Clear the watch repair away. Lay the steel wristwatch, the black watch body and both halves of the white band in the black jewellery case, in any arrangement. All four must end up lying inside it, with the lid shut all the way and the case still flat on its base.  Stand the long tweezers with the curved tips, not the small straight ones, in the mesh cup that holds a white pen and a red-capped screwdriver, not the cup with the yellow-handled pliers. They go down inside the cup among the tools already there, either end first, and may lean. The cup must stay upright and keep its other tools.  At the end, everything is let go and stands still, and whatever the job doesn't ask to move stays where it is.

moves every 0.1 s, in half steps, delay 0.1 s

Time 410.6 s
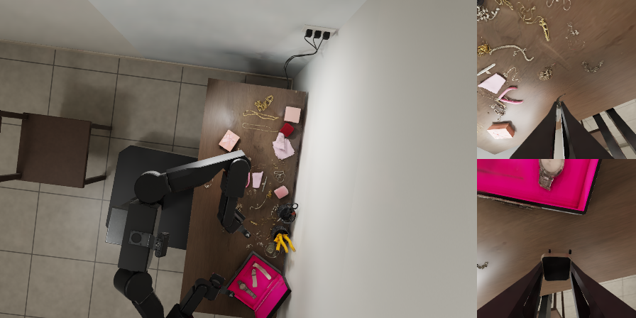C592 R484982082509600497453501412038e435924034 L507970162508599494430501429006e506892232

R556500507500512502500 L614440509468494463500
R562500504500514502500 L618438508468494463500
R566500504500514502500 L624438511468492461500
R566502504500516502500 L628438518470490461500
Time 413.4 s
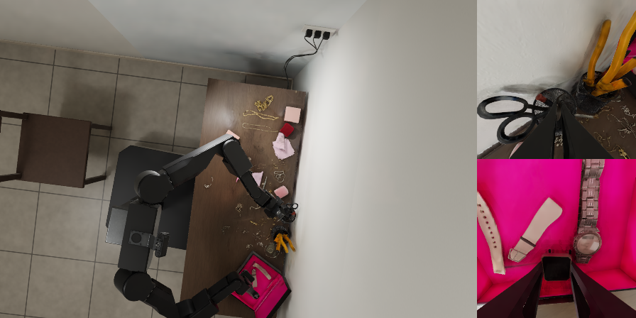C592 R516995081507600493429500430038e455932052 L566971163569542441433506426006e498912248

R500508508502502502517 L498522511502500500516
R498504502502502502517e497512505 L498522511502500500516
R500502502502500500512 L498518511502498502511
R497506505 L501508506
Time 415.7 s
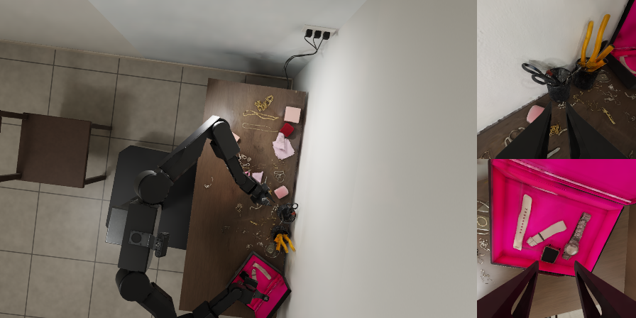C592 R522975076508599490466493406053e457911044 L548967182570541441433508426020e485907268

R503408440482450499500 L418516561
R498410445484452499500 L433506552
R492414449484452501500 L453496531
R496412448484452501500e463410477 L464498523
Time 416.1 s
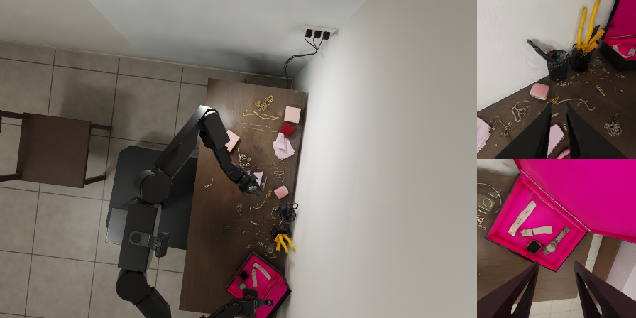C592 R524958067514598484504483401053e453893038 L534971193569542441433507426020e477906277

R502414447486454501500e466410484 L480496512
R505418444484456501500 L489498506
R518438435486458501500 L493496503
R528454425486460501500 L493496503
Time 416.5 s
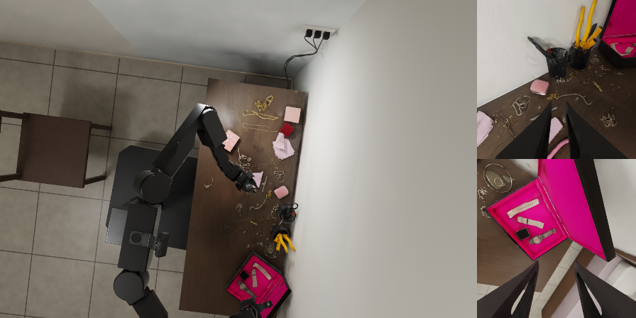C592 R526940062521596482547474416053e448878036 L532971195569542441433507426020e474905279

R541470419486464501500e504458511 L493496503
R552482421486464501500e521462522 L495496505
R551492429486472501500 L497498505
R549498450492478502500 L499498504
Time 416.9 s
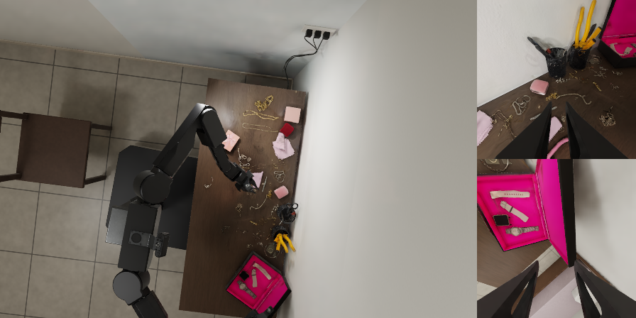C592 R536936050527594481570467437053e450873038 L531970195569542441433507426020e474905280

R533500459494486501500
R523498463494496499500
R508498476
R502500487
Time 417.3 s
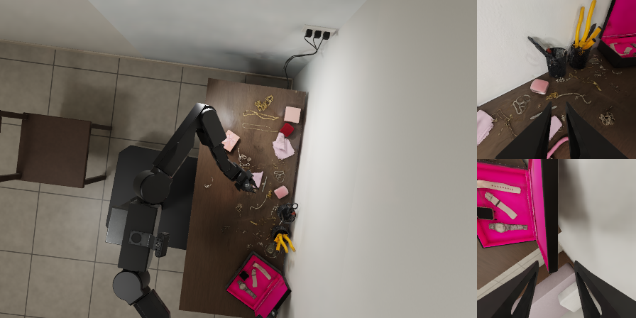C592 R541936045529594480575465444053e454872041 L531970195569542441433507426020e474904280

R499500494
R499500494
R499500494
R499500494
R499498496
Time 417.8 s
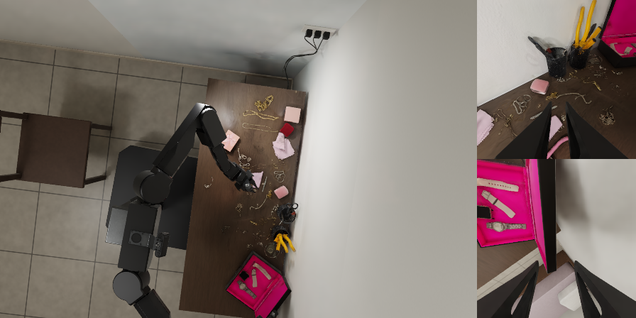C592 R541937044528594480575465443053e454872041 L531970195569542441433507426020e474904280

R500496498
hold
hold
hold
